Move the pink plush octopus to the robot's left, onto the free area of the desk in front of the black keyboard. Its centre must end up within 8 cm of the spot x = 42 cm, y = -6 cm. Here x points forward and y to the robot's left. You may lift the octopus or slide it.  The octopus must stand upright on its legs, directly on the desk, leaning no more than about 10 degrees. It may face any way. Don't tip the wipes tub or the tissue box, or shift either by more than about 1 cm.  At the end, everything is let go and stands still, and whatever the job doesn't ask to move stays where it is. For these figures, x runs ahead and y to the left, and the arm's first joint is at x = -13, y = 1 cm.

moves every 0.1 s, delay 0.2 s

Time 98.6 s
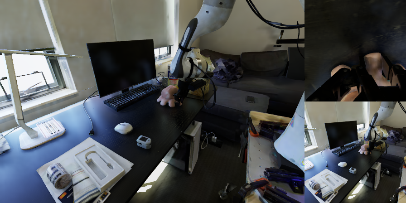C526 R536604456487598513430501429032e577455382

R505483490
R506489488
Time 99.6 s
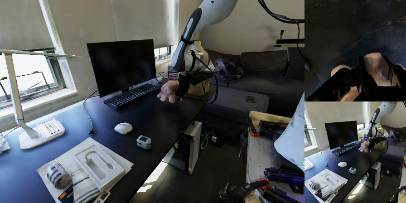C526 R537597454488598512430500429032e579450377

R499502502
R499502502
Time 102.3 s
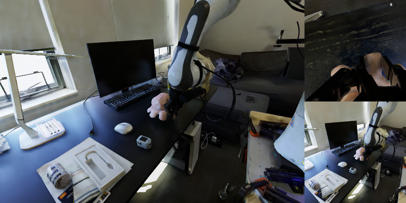C526 R519599406490599511424500435032e570444355

R499512497502502501490
R500514499
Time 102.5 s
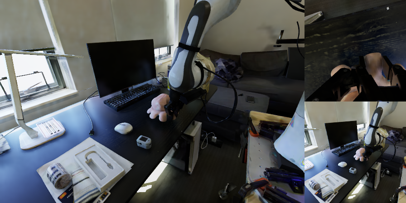C526 R519600405490599512424500435032e570444355

R499513501
R498513502
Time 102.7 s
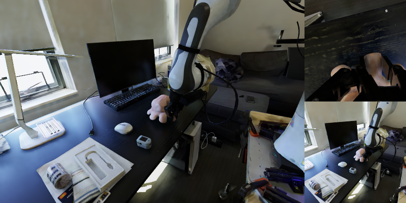C526 R520602404490599512424500435032e569445355

R497512503502501502490
R497511504502501502490
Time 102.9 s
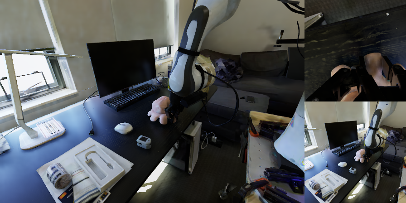C526 R520603404491599512424501435032e568446355

R497510505
R496507505
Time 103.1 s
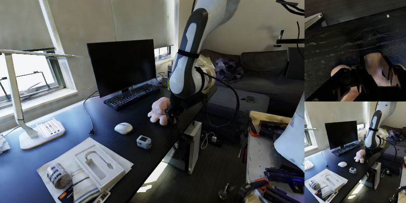C526 R520605403491599512424501435032e567447356

R496505505
R496504504
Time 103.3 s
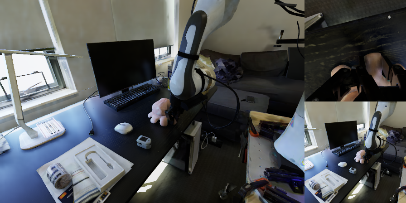C526 R520606404490599513424501435032e566448357

R497504504
R497504504
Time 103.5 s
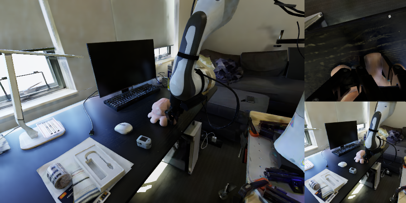C526 R520606404490599513424501435032e566448357

R497504504
R498503504
R499502503
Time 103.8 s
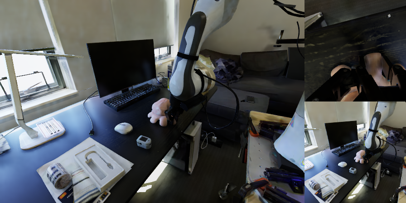C526 R520606404490599513423501436032e566448357

R499501503
R500501502
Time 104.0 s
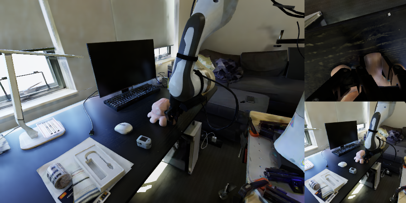C526 R519606404489599513423500436032e566449358

R500501502
hold
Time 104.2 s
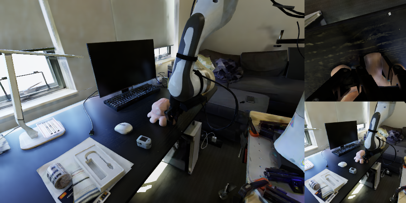C526 R519606404489598514424500436032e566449358

hold
R501501501500500500515
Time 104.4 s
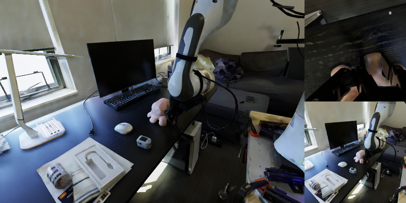C526 R519606404489598514424500435032e566449358

R501501501500500500515
R501501500500500500515
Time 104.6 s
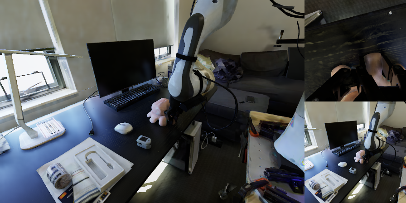C526 R519606404489598514424500435032e566449358

R500500499500500500510
R499499497
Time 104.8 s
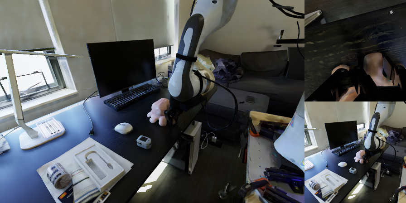C526 R520607405489598514423501436047e565449358

R499497496
R499497497
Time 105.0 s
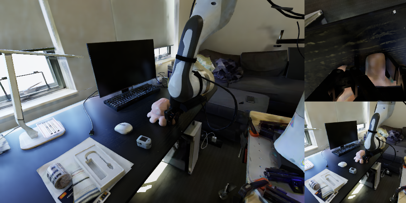C526 R520607405489598514423501436048e565450359

R500497498
R501497498
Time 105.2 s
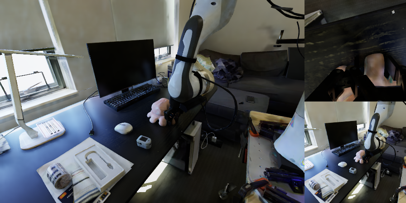C526 R519607405489598514424501435048e565450359

R501497499
R501497499
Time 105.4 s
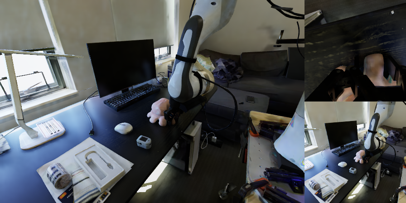C526 R519607405489598514424501435048e565449358

R502488497
R503478496
R505456494
R508438490
R509423486497501499500
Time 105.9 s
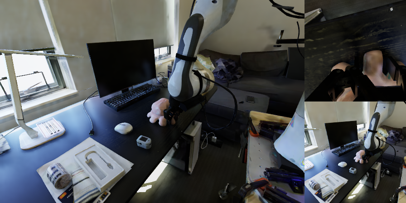C526 R519604406488598516424502435048e567447355

R509416482496501500500
R510439480495502500500
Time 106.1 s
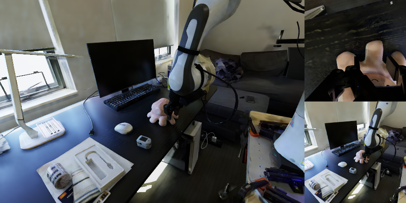C526 R518594407489598518424503435048e572442349

R512464481494502500500
R513486484495502500500
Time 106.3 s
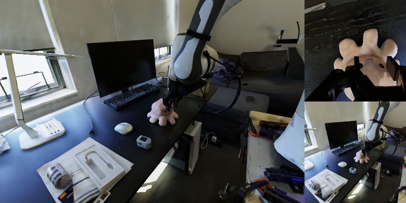C526 R518582407488598518425503434048e581436345

R511497491497502499500
R508501495
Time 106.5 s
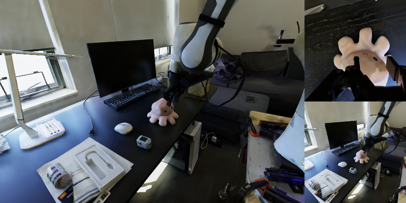C526 R519578404487598515424500435048e588433345

R505501497
R504499499
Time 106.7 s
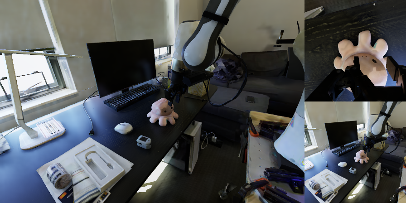C526 R520579403487598514424499435048e589433345

R503499499
R502499500
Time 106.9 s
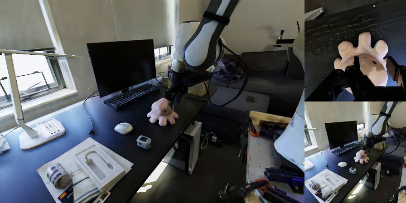C526 R520579403488598514424500435048e589433345

hold
hold
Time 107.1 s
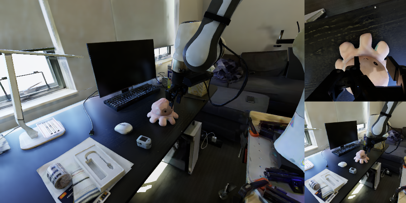C526 R521579403489598514423500436048e589433345

hold
hold
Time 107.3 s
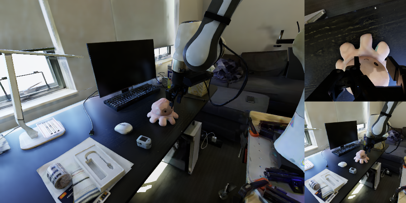C526 R521579403489598514423500436048e590433345

hold
hold
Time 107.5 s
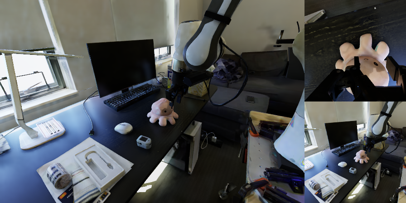C526 R521579403489598514423500436048e590433345

hold
hold
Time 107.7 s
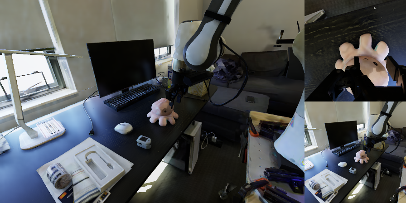C526 R521579403489598513423500436048e590433345

hold
hold
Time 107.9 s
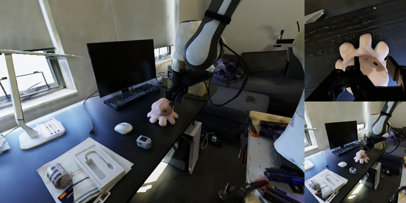C526 R521579403489598513423500436048e590433345

hold
hold
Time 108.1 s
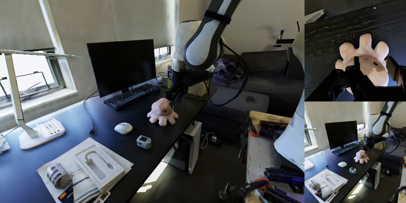C526 R521579403489598513423500436048e590433345

hold
hold
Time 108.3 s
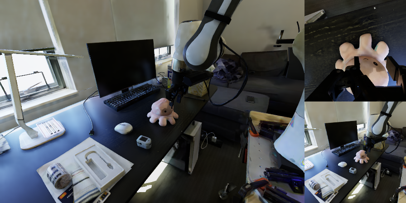C526 R521579403489598513423500436048e590433345

hold
hold
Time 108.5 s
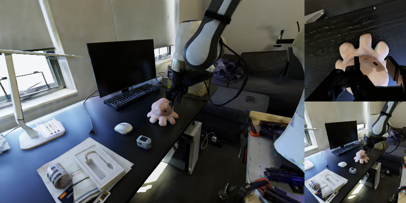C526 R521579403489598513423500436048e590433345

hold
hold
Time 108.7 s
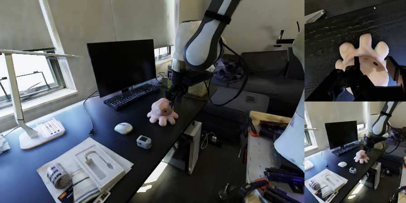C526 R521579403489598513423500436048e590433345

done
